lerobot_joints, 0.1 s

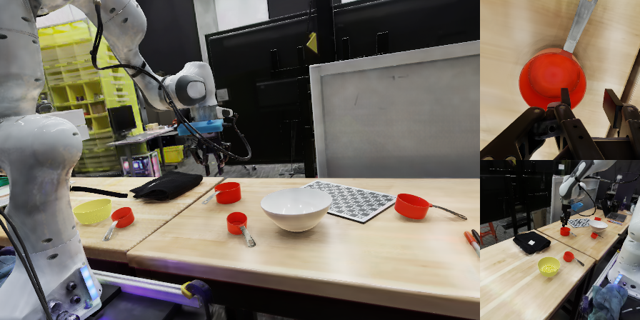R joints -4 6 -11 -134 1 140 -24, 500 -128 103, 0 -1 -100, -14 99 -1, 39. Camera -376 -593 362, 90 38 -23, 36 -93 -13
{"j1.pos": -3.8, "j2.pos": 6.1, "j3.pos": -10.6, "j4.pos": -133.7, "j5.pos": 1.1, "j6.pos": 139.9, "j7.pos": -23.7, "grip.pos": 44}

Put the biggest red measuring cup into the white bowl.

{"j1.pos": -3.9, "j2.pos": 6.7, "j3.pos": -10.5, "j4.pos": -133.4, "j5.pos": 1.3, "j6.pos": 140.1, "j7.pos": -24.2, "grip.pos": 45}
